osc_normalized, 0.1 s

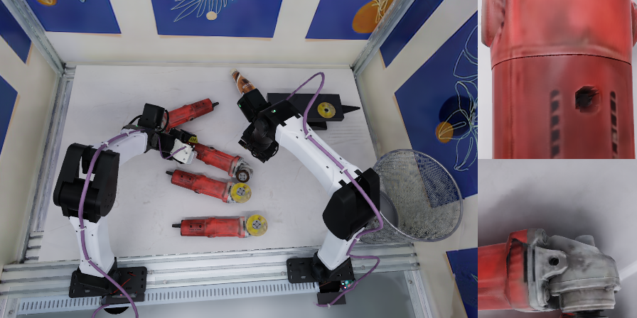R 342 -110 143, 13 7 -99, -64 -76 -14, 39. L 403 79 33, 11 -72 -68, -77 37 -52, 50. Camera -18 23 925, 39 -10 -91, -6 -99 9

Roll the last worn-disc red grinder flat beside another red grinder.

[0.000, 0.000, 0.000, 0.000, 0.000, 0.000, 0.16, 0.001, -0.003, 0.000, 0.013, 0.032, -0.003, 0.84]
